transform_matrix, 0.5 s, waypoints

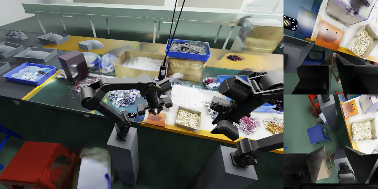R -7 -110 248, -7 37 -93, 95 -25 -17, 53. L 120 134 111, 12 -22 -97, 36 -90 25, 5. Camera -371 100 715, 71 17 -68, 23 -97 0
right matrix: 0.291 0.954 -0.068 -0.007 0.897 -0.248 0.365 -0.110 0.332 -0.168 -0.928 0.248; gripper: 0.053
left matrix: 0.925 0.358 0.124 0.120 0.378 -0.900 -0.218 0.134 0.034 0.249 -0.968 0.111; gripper: 0.005

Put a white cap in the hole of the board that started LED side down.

right gripper: 0.052
left matrix: 0.792 0.607 0.061 0.165 0.609 -0.792 -0.036 0.244 0.027 0.066 -0.997 0.056; gripper: 0.000
